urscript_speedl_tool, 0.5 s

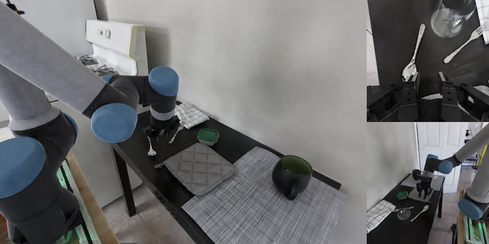R -77 407 558, -11 90 41, 87 -11 48, 31. Camera 509, 1 53 85, 100 -2 0

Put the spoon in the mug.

speedl(in_tool([0.009, -0.019, 0.014, -0.01, 0.01, 0.12]), a=5)
rq_move(164)
